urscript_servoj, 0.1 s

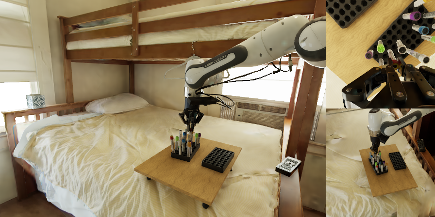R joints -19 35 13 -82 -8 116 23, 705 -111 320, -1 1 -100, 47 88 1, 15. Camera 194 599 617, 69 -69 -22, -70 -71 3
servoj([-0.3289, 0.6109, 0.2228, -1.4266, -0.1419, 2.0279, 0.4039])
rq_move(210)

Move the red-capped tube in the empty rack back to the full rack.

servoj([-0.3284, 0.5970, 0.2199, -1.4559, -0.1478, 2.0490, 0.4096])
rq_move(255)
